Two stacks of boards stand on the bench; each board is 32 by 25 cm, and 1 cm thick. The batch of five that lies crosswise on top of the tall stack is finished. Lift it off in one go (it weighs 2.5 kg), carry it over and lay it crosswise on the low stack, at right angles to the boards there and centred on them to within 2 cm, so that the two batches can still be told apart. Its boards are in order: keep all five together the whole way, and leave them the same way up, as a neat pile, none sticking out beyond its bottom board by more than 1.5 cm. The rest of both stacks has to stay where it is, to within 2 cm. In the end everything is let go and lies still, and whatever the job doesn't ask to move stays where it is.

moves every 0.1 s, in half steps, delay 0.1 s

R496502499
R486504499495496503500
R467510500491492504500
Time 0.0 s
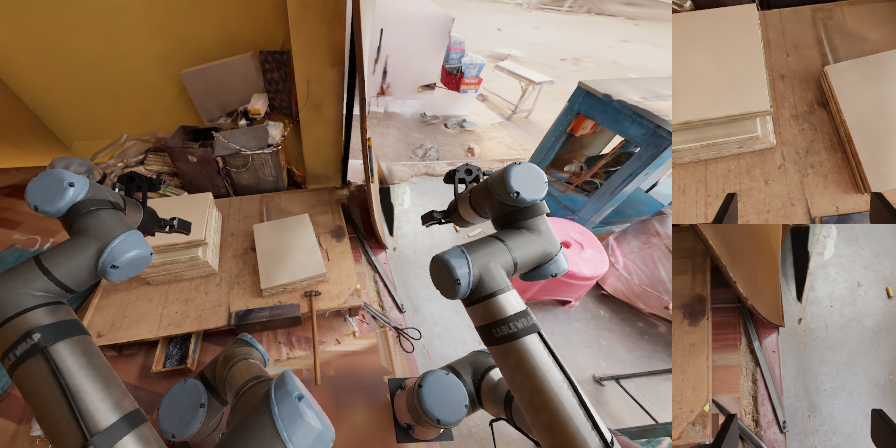C549 R577641374498588547600498508087 L394640364498589545600501503088

R443518500482486509500
R419522497475480514500
R393528494466476518500
R372532488459472521500
R351532482452468526500
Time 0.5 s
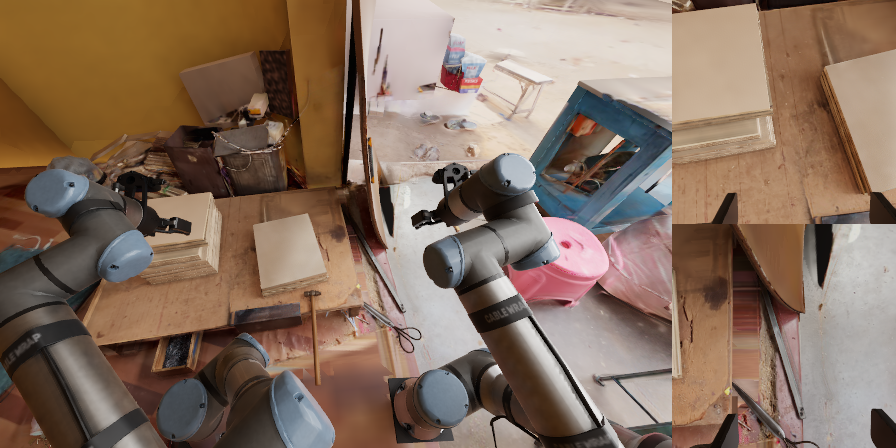C549 R566644374489593536599506516087 L394640364498589545600501503088

R332530475445466531500
R315526468440464536500
R300518461434464539500
R289508455429464542500
R279496451425466545500
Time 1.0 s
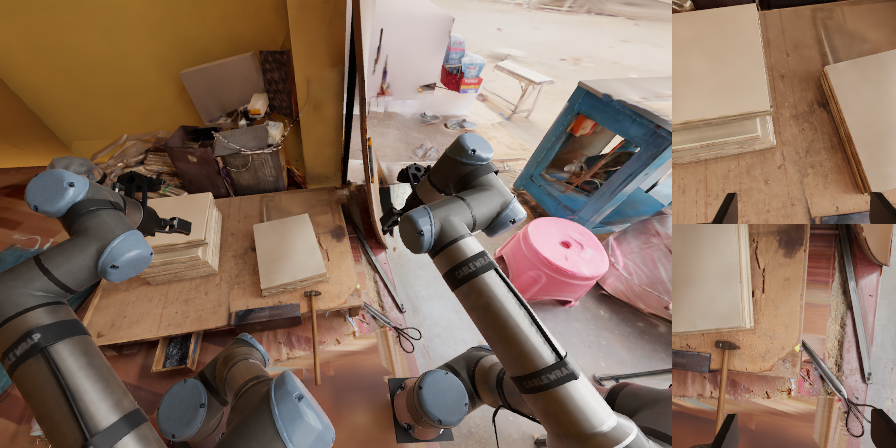C549 R540649370469595503591529528087 L394640364498589545600501503088

R273484452420470548500
R266470454415474551500
R263458462413480553500
R259446473411486553500
R256438489409492552500
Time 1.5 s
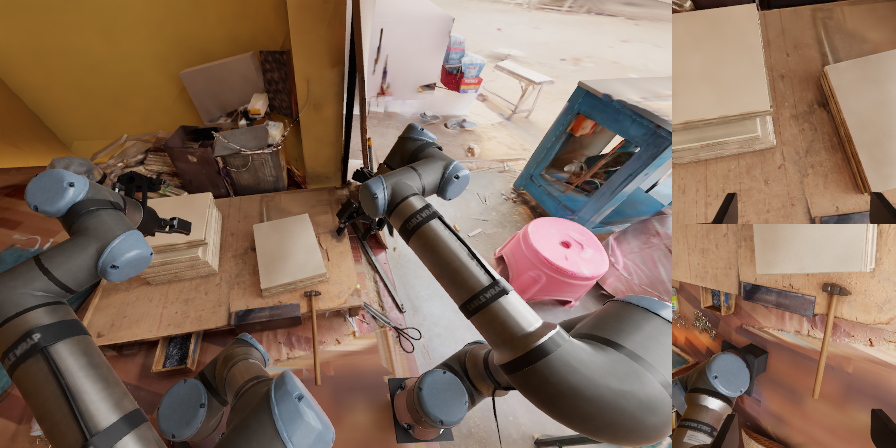C549 R509646363450579464577559523087 L394640364498589545600501503088

R254432509407500550500
R254432530408506548500
R254438554408514546500
R256448577411520542500
R258464597413528539500
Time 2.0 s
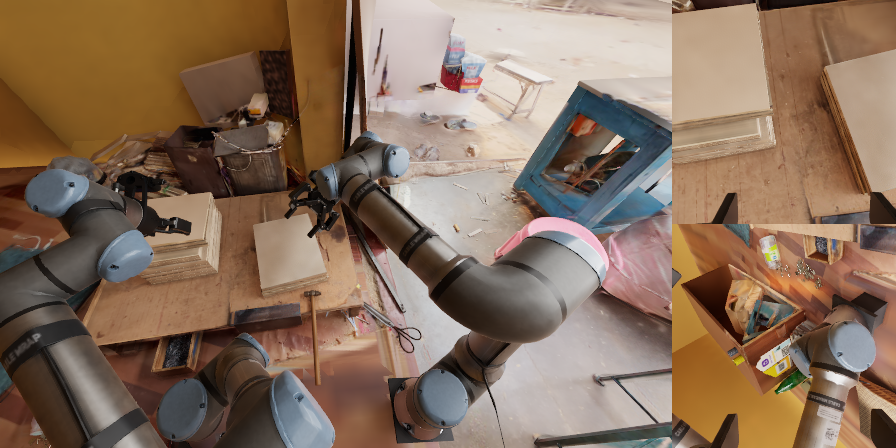C549 R469635365433534433557581484087 L394640364498589545600501503088

R316478584436524527500
R319494597439528523500
R323512609439532519500
R312528626438536517500
R307548641436542515500
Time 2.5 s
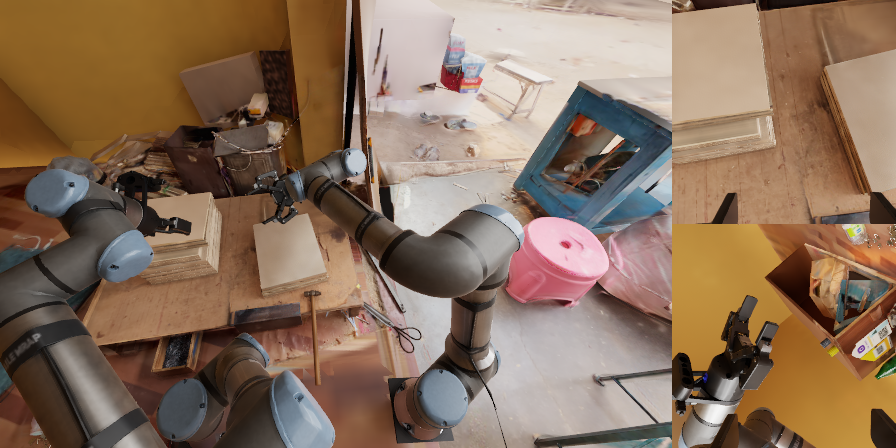C549 R442633378422503437542577452087 L394640364498589545600501503088

R309570650439546511500
R318590649442546507500
R332604646449546503500
R348614639453546499500
R366620628460542497500
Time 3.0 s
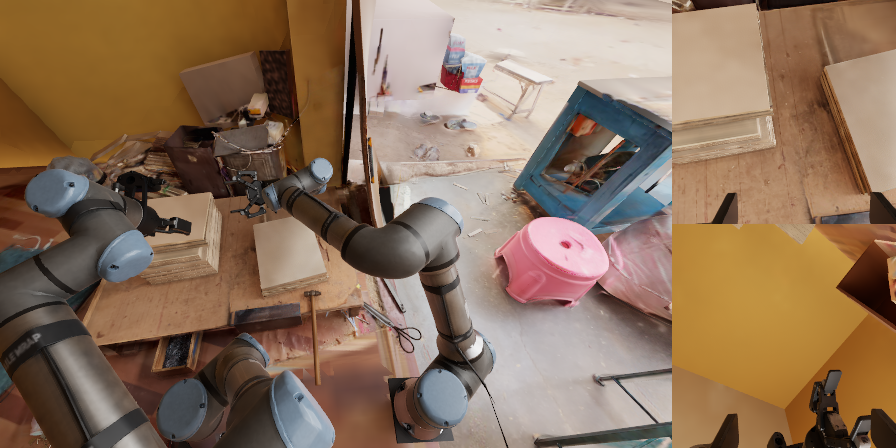C549 R412644402410480461521557421087 L394640364498589545600501503088

R385618613464540495500
R404612598471534495500
R422600581477530494500
R440584562481524494500
R457562545487518495500
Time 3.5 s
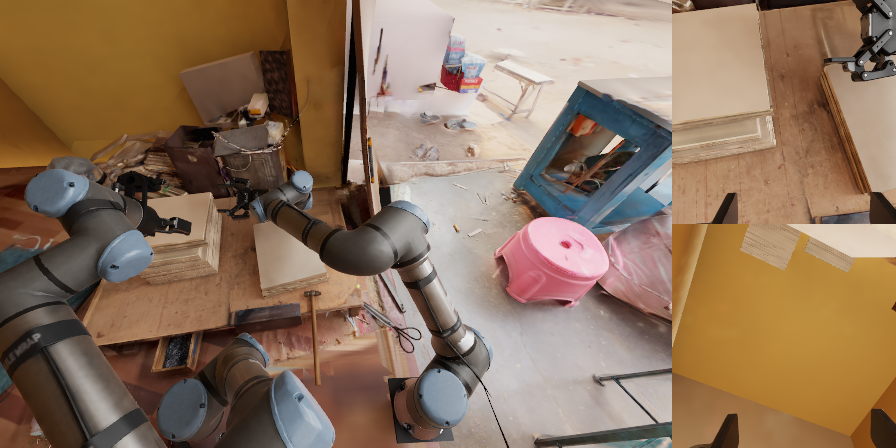C549 R397660417404478482507543410087 L394640364498589545600501503088

R473542527493510497500
R483524515496506499500
R490514508
R495508503
R496504501
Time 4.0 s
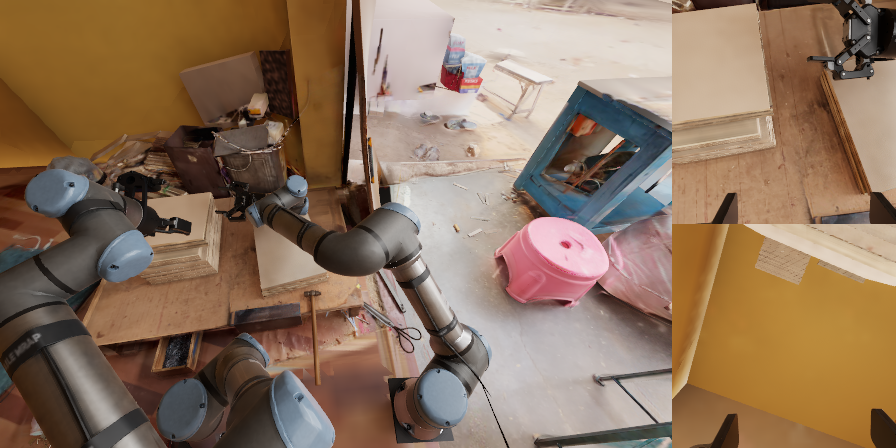C549 R394665421403478488503540408087 L394640364498589545600501503088

hold
hold
L498500502500498498500
L495498505499494494500
L488496510496488487500
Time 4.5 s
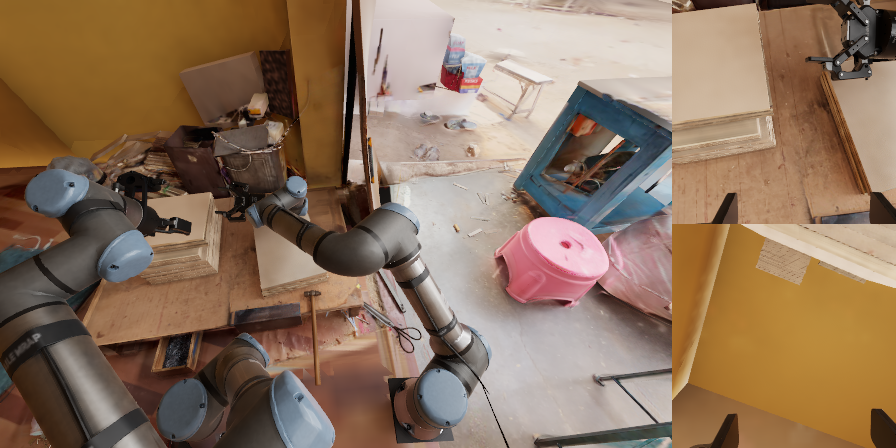C549 R393665421403478488503540408087 L394640364498589545600500504088

L480492519494480479500
L471490527492472468500
L461488535488462457500
L449486543485454448500
L438486549481444439500
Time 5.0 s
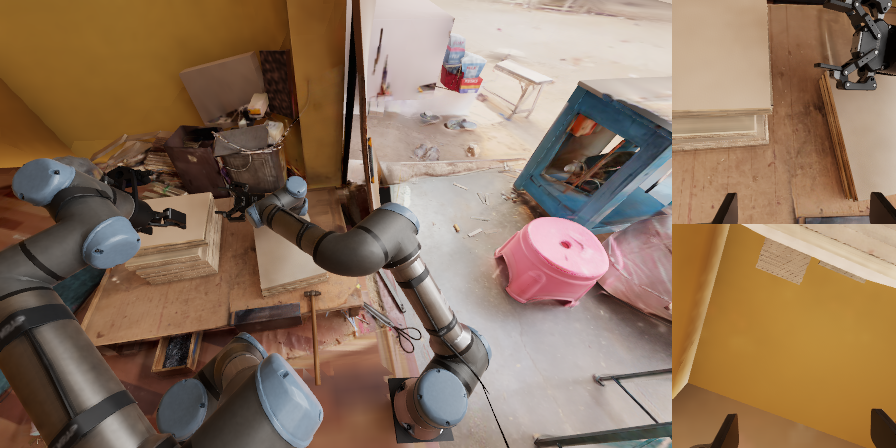C549 R393665421403478488503540408087 L391639367504590542598488515088

L427486556478436433500
L415488562473428428500
L404490568468422421500
L391496571463416416500
L379500573457410413500
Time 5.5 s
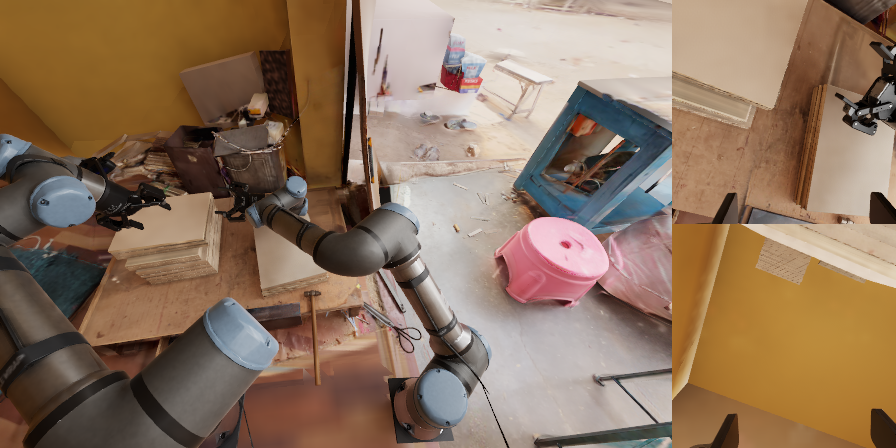C549 R393665421403478488503540408087 L378637376526590535574458553088

L368508573452406410500
L358514573446404407500
L348524571443402404500
L339532570439402401500
L331542564435402400500
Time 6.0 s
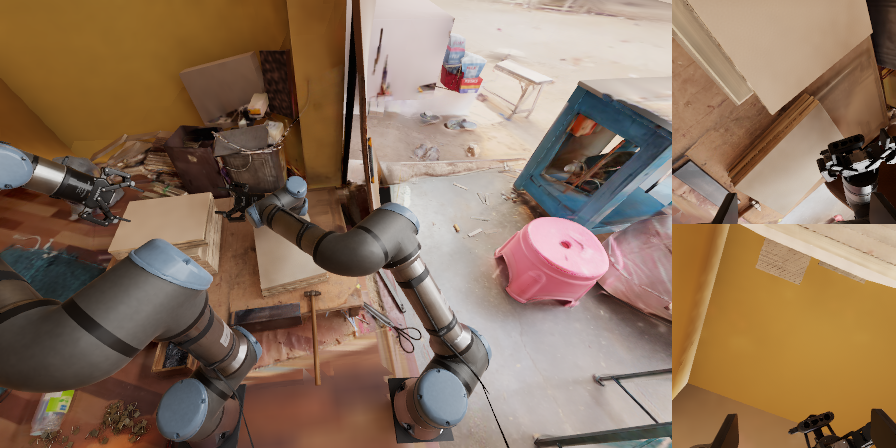C549 R393665421403478488503540408087 L358639387551580532515455588088

L326552559431402400500
L325562555427406399500
L324572547425410401500
L326580541425414401500
L329588533425420403500
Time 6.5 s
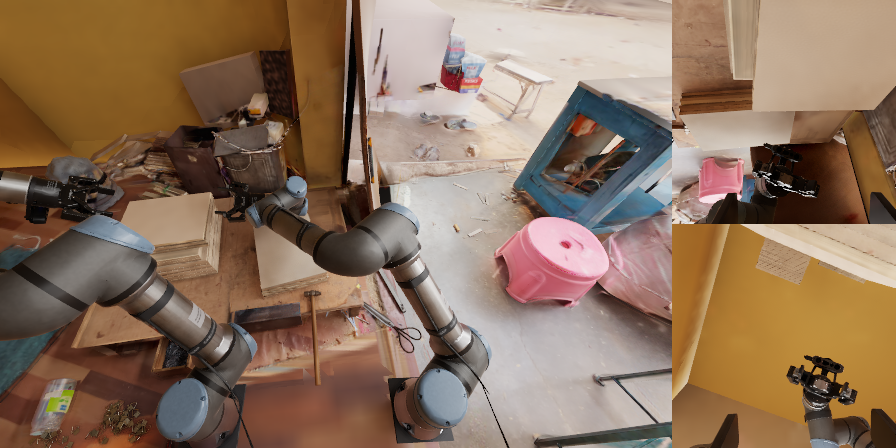C549 R393665421403478488503540408087 L332647395571560537455497589088

L334592526426424405500
L344596518428432407500
L353598511431438410500
L364598507436444415500
L378594502441450422500
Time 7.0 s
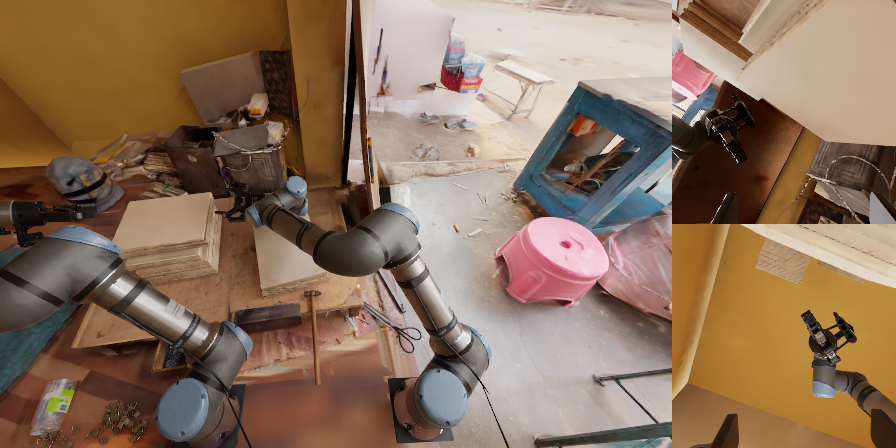C549 R393665421403478488503540408087 L308661399579538547439553559088

L392590498446456429500
L407580497453464436500
L423570496461470446500
L440558495469478458500
L456542496479484470500
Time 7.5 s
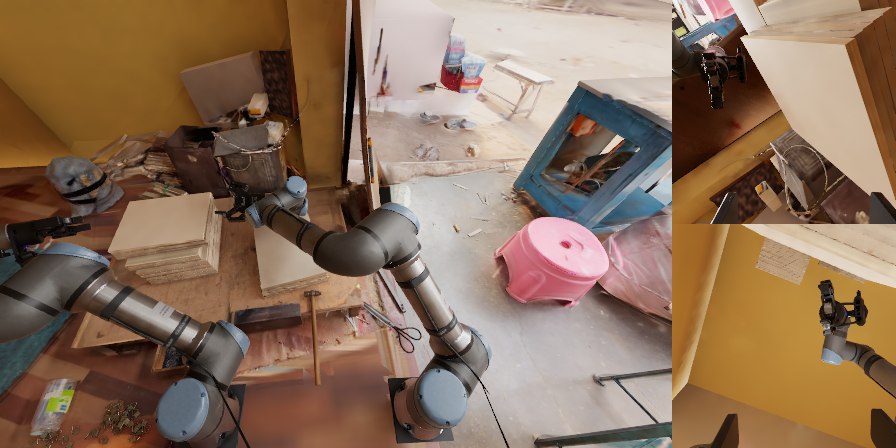C549 R393665421403478488503540408087 L294673398580524556453583530088

L472528497485490481500
L484516499492494488500
L492510501495496493500
L496506499
L498504500
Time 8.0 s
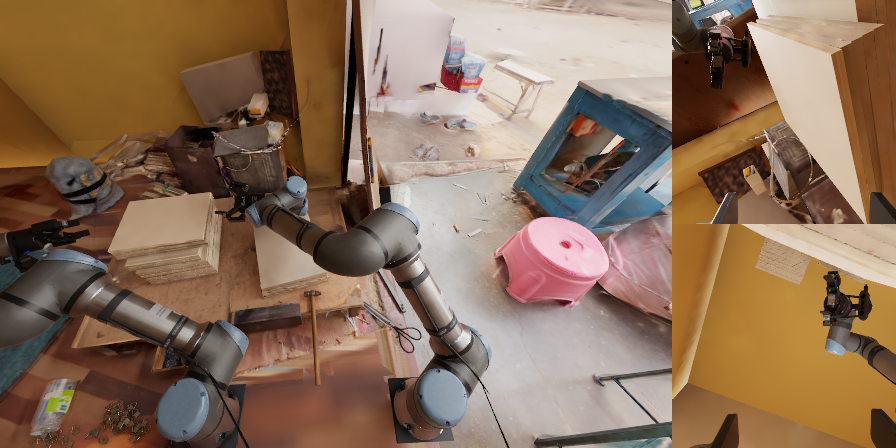C549 R393665421403478488503540408087 L291676398579521558459588523088

hold
hold
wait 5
R498508502507504497500 L502506502497500493500
R495514503513508494500 L503512505492500486500
R493524507522514490500 L505522507485498473500
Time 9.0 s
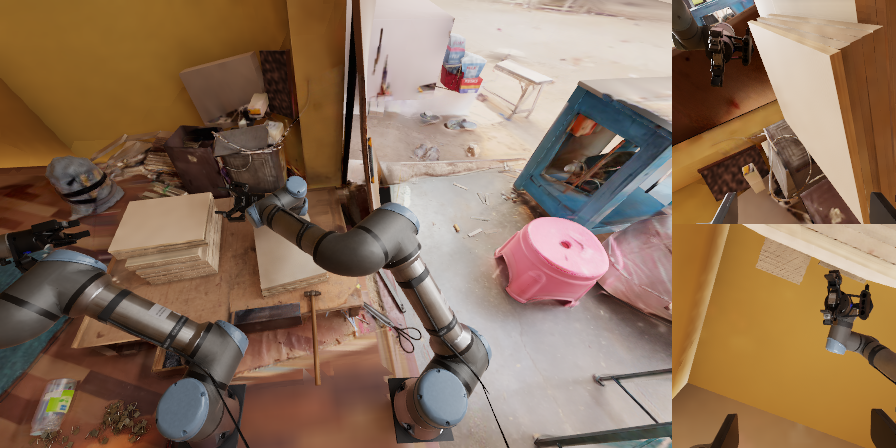C549 R393666421403479488502541409087 L291677398579520558461589522088

R488532510531520487500 L506530509479496461500
R484538509537524485500 L506536509474496452500
R484542511542526483500 L508540512471494448500
R482544511546528484500 L508540512469494445500
R481544513546528482500 L508542512470494444500
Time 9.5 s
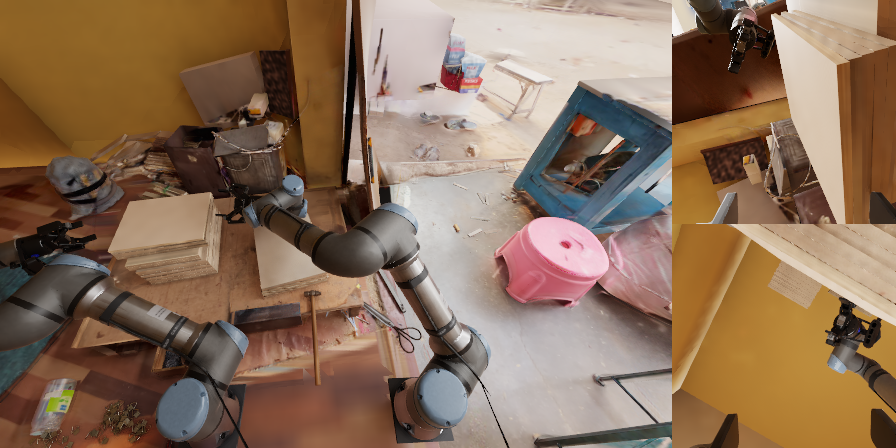C549 R392671422401487496496556417087 L291682399581509558481598511088

R481544513546528482500 L508542512477496457500
R484546511546528482500 L508544512483498470500
R484546511546528482500 L508544514491500484500
R484546511546528482500 L508544514496500491500
R484546511546528482500 L508546514
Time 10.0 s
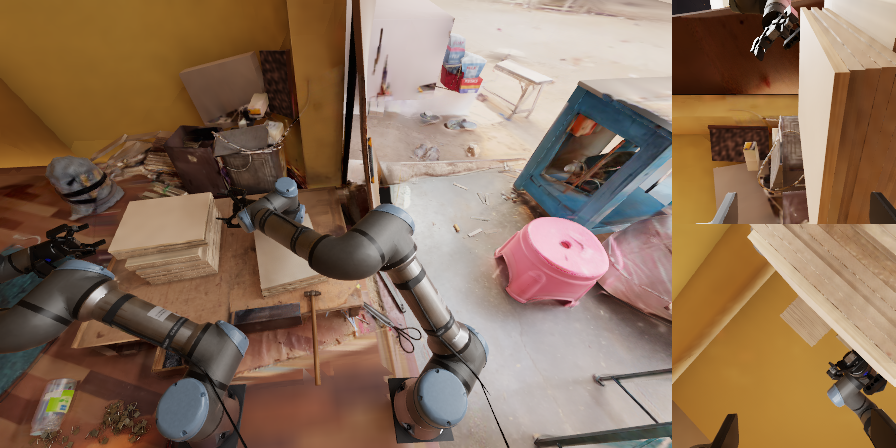C549 R389677424400494508491573433087 L292687401581501559498600501088

R484546511546528482500 L508546512
R484546511546528482500 L512544514
R484546511546528482500 L516542515
R484546511546528482500 L523536519
R484546511546528482500 L531528520
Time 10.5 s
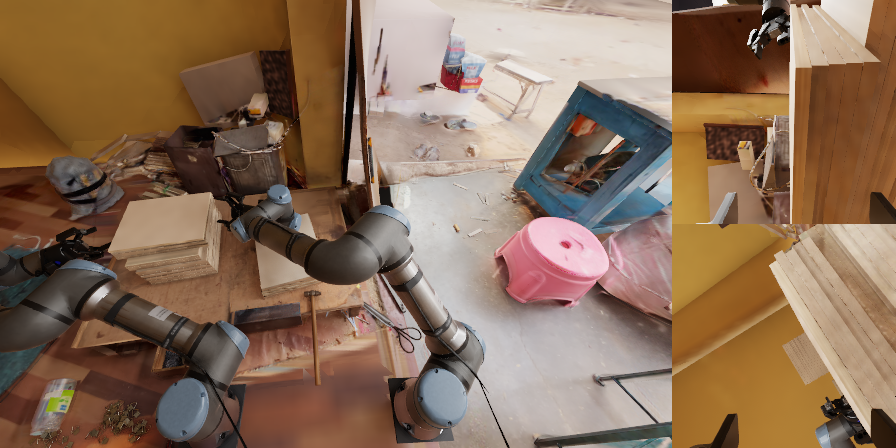C549 R387684426402500521490588454087 L294694403581500559500600501088

R483544513546528482500 L537516521
R483544513546528482500 L541508522
R483542513546528482500 L541502522
R481544513546528482500 L543500522
R477544512546528482500 L539498521
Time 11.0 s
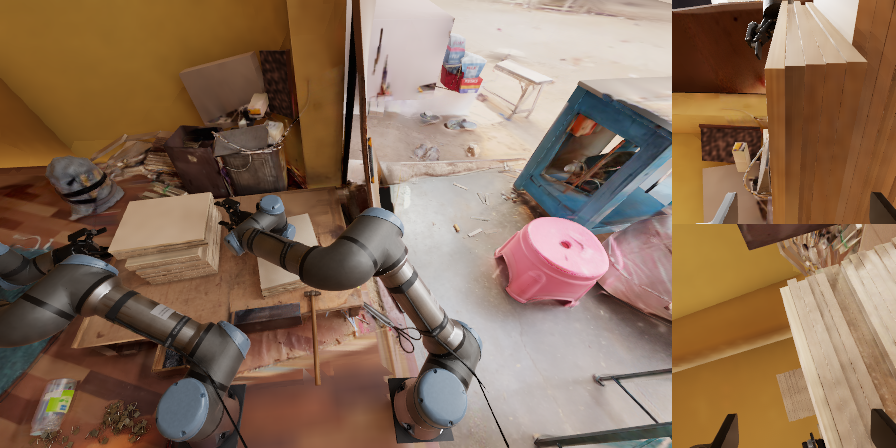C549 R384690429407501537493598480087 L299698406581499559500600500088

R475546512546528482500 L535496519
R469540513533522486500 L530496516
R465536512522516490500 L524496513
R461528511513508494500 L517496509
R457520510507504497500 L509494506
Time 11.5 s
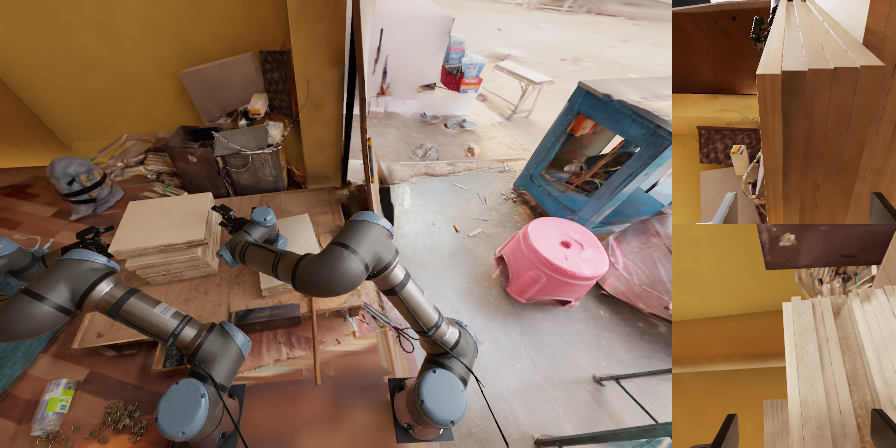C549 R380696431412500548499600499087 L304698408581500559500600500088

R464514508 L506494503
R466512508 L502494502
R468510506 L502496502
R468508506
R468508506
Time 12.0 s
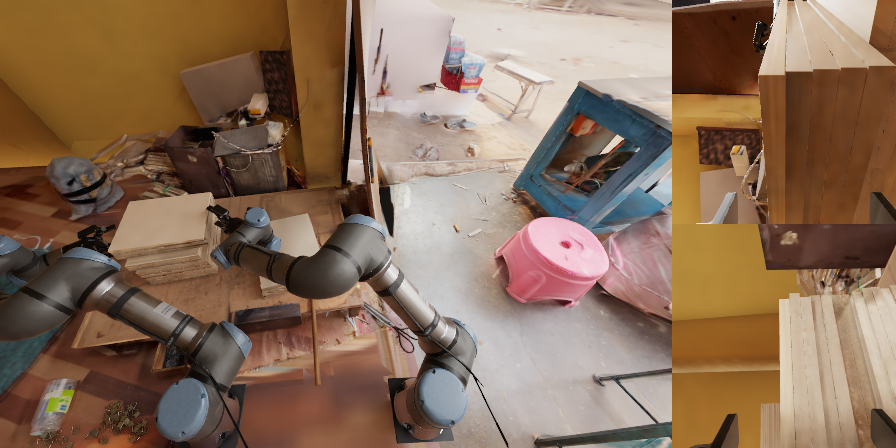C549 R376697432413499548500600500087 L305697409581500559500600501088

R471508505
R477508504
R479508502
R481508503
R486506501500500498460 L498500498500500500460
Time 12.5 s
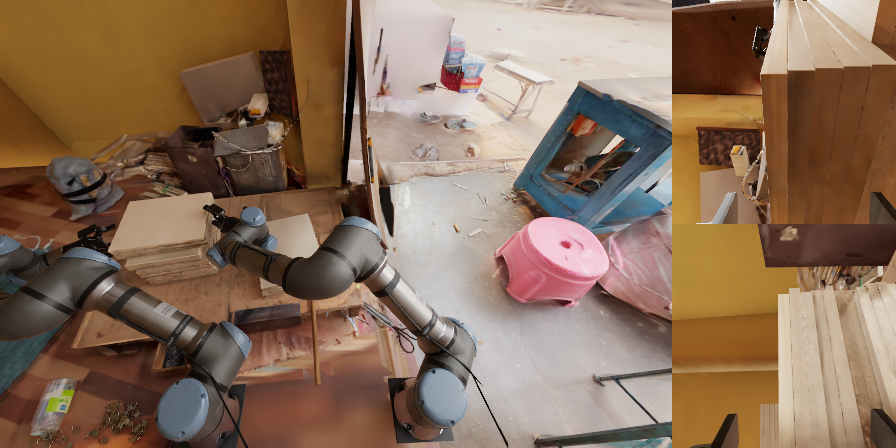C549 R372697433413499548500600500087 L305697409581500559500600501088

R490506500500500498460 L500500498500500500460
R494506499500500498460 L500498498500500500460
R496506499
R496506499498500500460 L500498498500500500460
R496496499500500500460 L500496500500500500460
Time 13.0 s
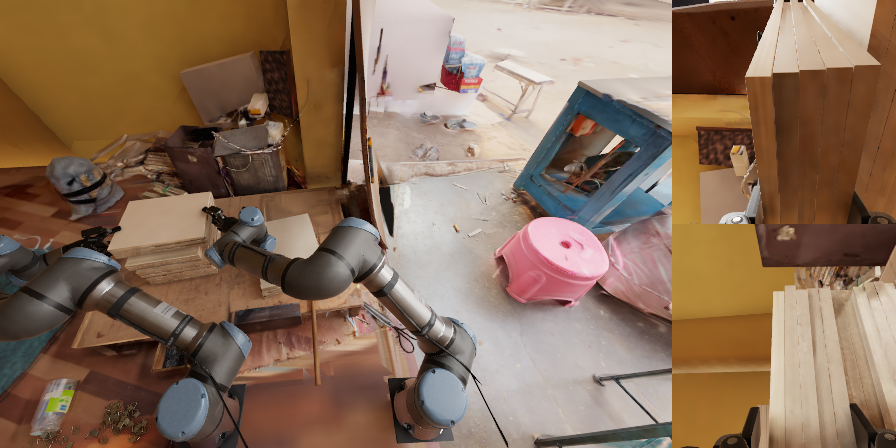C549 R371698434413500549501600500057 L305697409581500559500600501055

R494490497500500502460 L502492500500500500460
R494486497500500502460 L502486500500500500460
R496470497500500502460 L502472500500500500460
R496456497 L502458500
R496458497 L502460500
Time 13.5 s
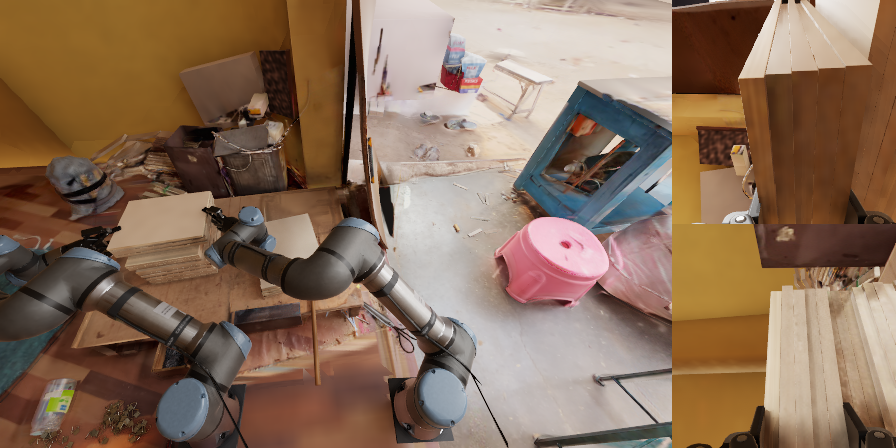C549 R371697434413501549501600500053 L304696409581500559500600501053

R496464497 L502466500
R496474497 L502478500
R496482497 L502486500
R496486497 L502490500
R496488497 L502492500
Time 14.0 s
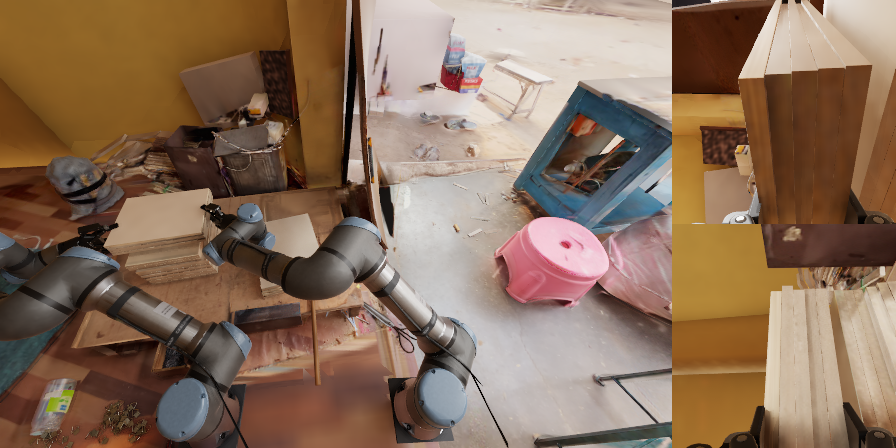C549 R371694434413501549501600500053 L304693409581500559500600501053

R496490497 L502492500
R496490497 L502492500
R505478495 L511482498
R515466495 L521470498
R536452492 L542456496
R556442492 L560446495
R573436491 L576440494
R585432489 L587436494
